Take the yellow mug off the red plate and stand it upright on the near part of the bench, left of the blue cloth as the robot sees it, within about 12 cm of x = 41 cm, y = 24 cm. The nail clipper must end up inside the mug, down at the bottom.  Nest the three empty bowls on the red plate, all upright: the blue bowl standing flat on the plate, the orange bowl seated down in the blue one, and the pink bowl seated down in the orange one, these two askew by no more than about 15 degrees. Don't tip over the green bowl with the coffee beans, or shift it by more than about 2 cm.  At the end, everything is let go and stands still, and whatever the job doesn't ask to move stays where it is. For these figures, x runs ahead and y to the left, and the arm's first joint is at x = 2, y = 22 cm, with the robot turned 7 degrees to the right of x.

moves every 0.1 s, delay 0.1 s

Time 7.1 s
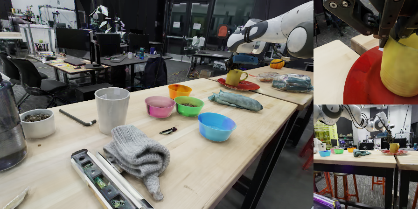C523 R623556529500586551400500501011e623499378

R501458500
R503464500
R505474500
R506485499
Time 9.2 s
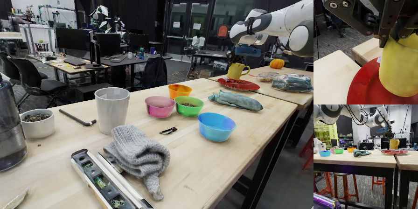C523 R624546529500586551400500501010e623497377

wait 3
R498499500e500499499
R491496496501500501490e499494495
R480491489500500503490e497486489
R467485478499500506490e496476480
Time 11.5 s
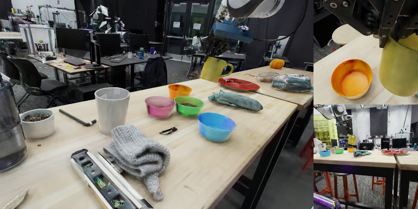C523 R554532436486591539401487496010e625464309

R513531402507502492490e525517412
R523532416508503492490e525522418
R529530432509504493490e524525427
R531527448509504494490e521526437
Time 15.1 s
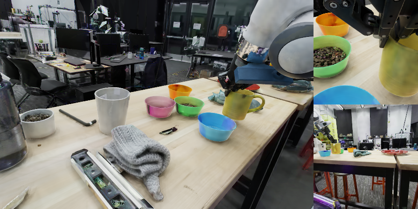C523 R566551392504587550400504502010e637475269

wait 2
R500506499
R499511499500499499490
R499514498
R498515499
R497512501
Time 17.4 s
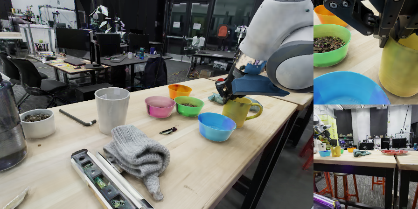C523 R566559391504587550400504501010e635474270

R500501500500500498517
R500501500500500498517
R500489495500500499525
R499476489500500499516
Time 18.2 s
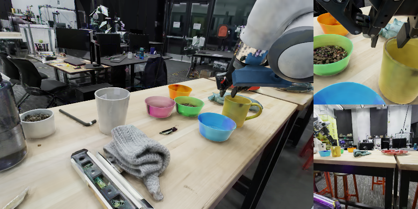C523 R565550391506585552400505502036e637476268

R504487490497499499500
R504496491496498499500
R503497491496498499500
R503497491496498499500
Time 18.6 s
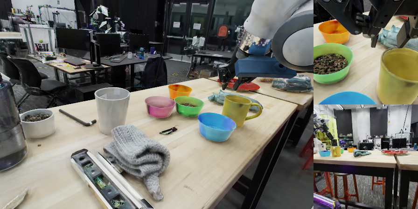C523 R565545390506585553400506503036e638477266

R502497492497498500500
R501497494
R500498496
hold
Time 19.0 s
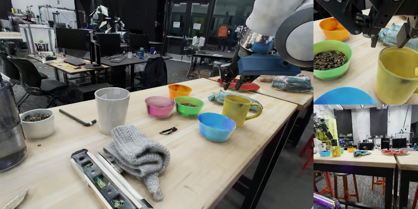C523 R565545389506586550400506501036e640477266

hold
hold
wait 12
R504501498497502502500e503501500
R513502489490504508500e516504498
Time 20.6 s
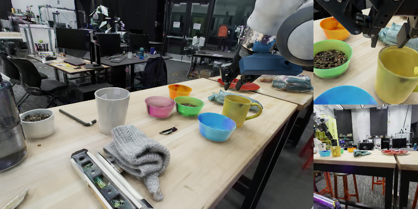C523 R565545388505587550400506500036e641478266

R522505474480506517500e535509497
R524506456471505525500e554516497
R518506440465501530500e567523498
R508503434466496531500e568527499
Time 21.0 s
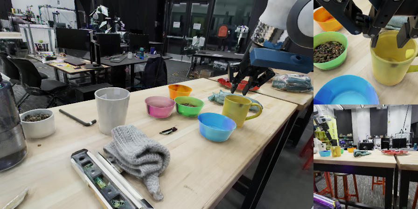C523 R571547382493595531401490508036e647479266

R501500443474494525500e556525499
R499499462485495516500e537519498
R499500478493497508500
R499501488498498503500
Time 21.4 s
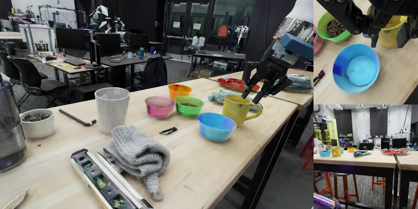C523 R572547368470595505405469511036e661484267

R500501493
R501501495
R501500496
R501500496
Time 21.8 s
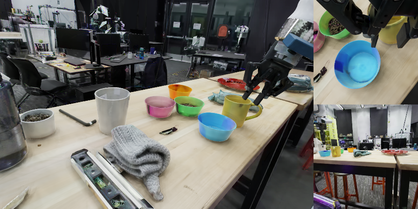C523 R571547366468595504406468510036e663485266

R500499497
R500499498
hold
hold
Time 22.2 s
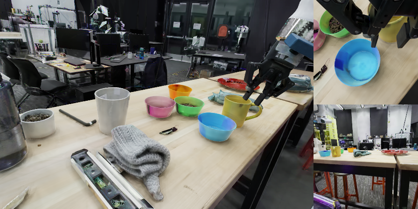C523 R571547365468595504406468509036e663485266

hold
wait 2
R495515501
R490529501
R488534502
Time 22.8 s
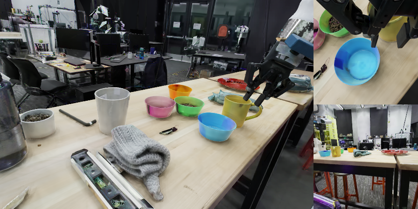C523 R571548365468595503406468510036e664485266

R485537505
R485535507
R485531507
R486527507
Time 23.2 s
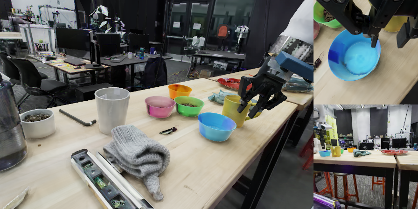C523 R569558364468595502406468510036e663483269

R488521507
R490517507
R491514507
R491512507
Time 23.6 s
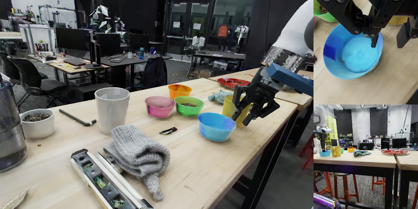C523 R567564364468595501406468510036e662480272

R492512507
R492512507
R492512506
R493509506e487492504
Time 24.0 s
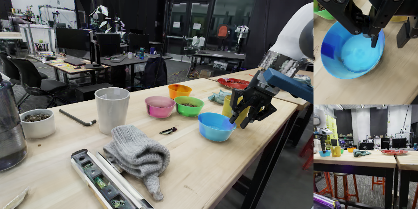C523 R566567365468595501406468510036e661479274

R494506506e488494502
R495504507
R497503509503501500464
R498503509503502500464
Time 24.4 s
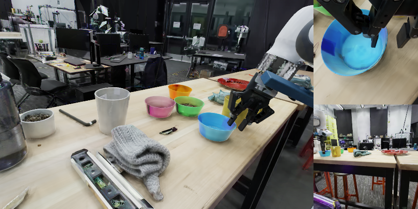C523 R564569364468595501406468510034e659478274

R499503507502501500468
R500502505501501500477
R500501503500500500487
R500500501500500500495
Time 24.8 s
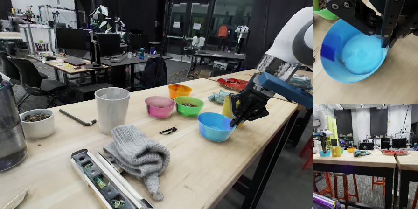C523 R564569366467594503406467510005e658477274

R501501500500500499495
R501501500500500499495
R501500500
R501500500
R501500500
R501500500
R501500500
R501500500
R501500500
R501500499
R501489499
R501477499
R501461499
R500446499
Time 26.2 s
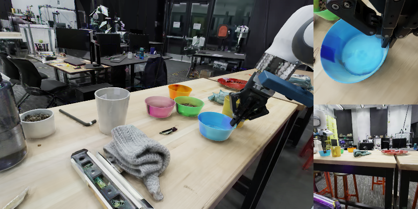C523 R564567366468595503406468510004e657477274

R500438498
R500435497
R501451496
R502469496
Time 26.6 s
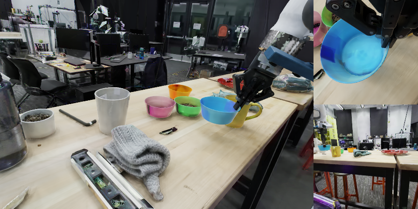C523 R563553367468595503406468509004e658479271

R503484496
R503492496
R503493496
R502493496
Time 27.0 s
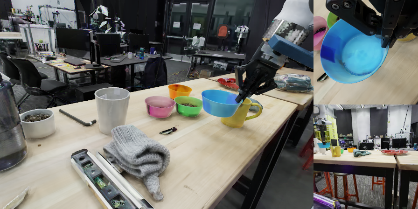C523 R563548367468595504406468509004e658480270

R502493497
R501494497
R500496498
R499498498
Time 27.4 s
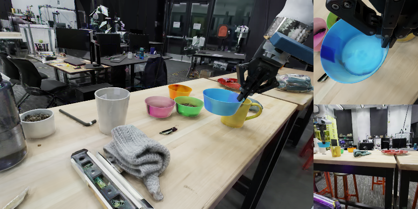C523 R564547367468595504406468510004e659480270

R499500498
R498501498
R499502499
hold
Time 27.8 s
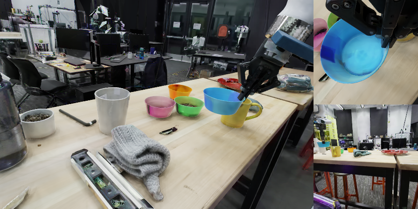C523 R564546366468595504406468510004e659481269

hold
hold
hold
hold
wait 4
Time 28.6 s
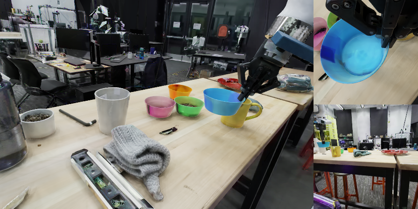C523 R564547366468595503406468510004e659481270

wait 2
R498498504500501501495e498498502
R497493512499504501495e493493507
R495486526498508502495e486485514
R493478545497513503495e476477524
R492472566497519503495e465468536
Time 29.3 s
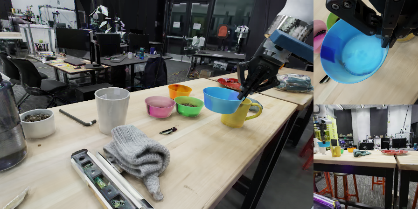C523 R564545368467594503407467515004e658479271

R494469587496524503495e455462549
R498471605495528503495e447460562
R506474623494532503495e443461575
R516481638493535503495e441466587
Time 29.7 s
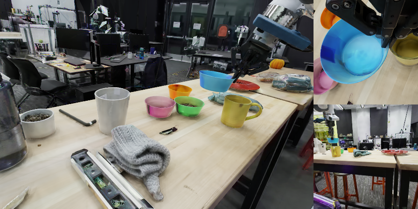C523 R564537390464593508415463537004e650472282

R513489606495526501495e454476570
R522495613495528500495e456483577
R534500622496532500495e458491583
R553504640498538500495e459499594
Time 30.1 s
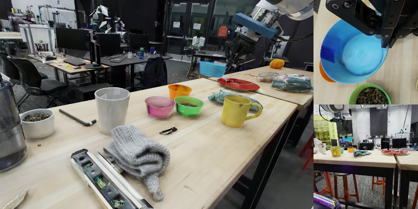C523 R571534422465593514431464563004e637464302

R543504609498528499495e469502574
R554513611499529498495e472509581
R564519613499531498495e477517585
R549512587500524498495e483515565
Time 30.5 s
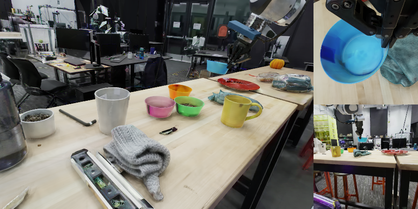C523 R588537455472593522455467583004e628464323

R563519591501525497495e486523571
R572523592501527496495e489529573
R584528595502529495495e493536577
R589532590503528495495e497541576
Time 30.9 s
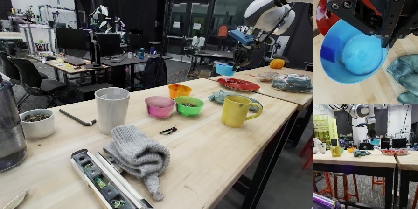C523 R609545479482594528478469592004e625470342

R583533580503525494495e500543570
R569529566503521495495e502541559
R552521552503516496495e503535546
R533511538503511497495e503526531
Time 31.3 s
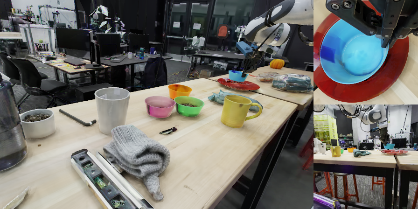C523 R634556499496595531499469595004e624480360

R517501525503506499495e502516519
R507495516503503500495
R502492511502502501495
R501492507
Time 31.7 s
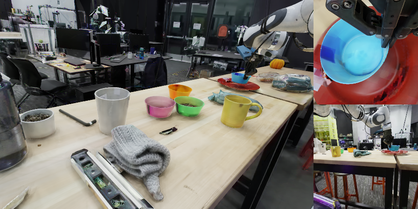C523 R640560505500595532504468595004e624485366

R501493506
R501495505
R501496504
R501498502
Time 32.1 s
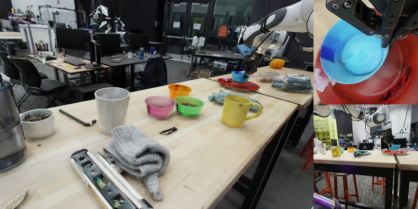C523 R640558506500594534505466594004e625485366

hold
hold
R497500499
R497500499
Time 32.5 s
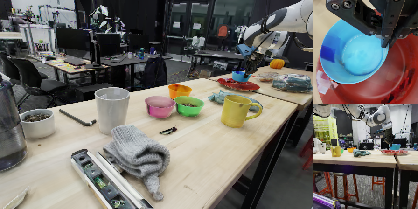C523 R641558507500594534506466594004e625486367

R497500499
R498500499
hold
hold
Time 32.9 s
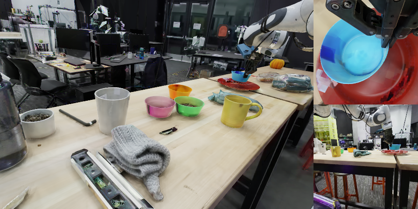C523 R640558507499594534506467594004e625486367

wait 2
R499508500
R499515500501499499495
R499519501
R499520501
R500518502
R501515502
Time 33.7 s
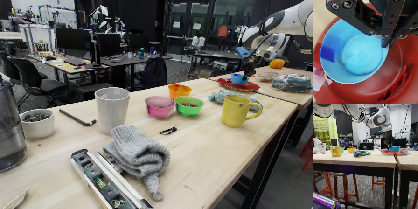C523 R640562506499595532506468595004e625487368

R501511502503499500495
R501510501503499500495
R501510501503499499495
R501511501503499499495
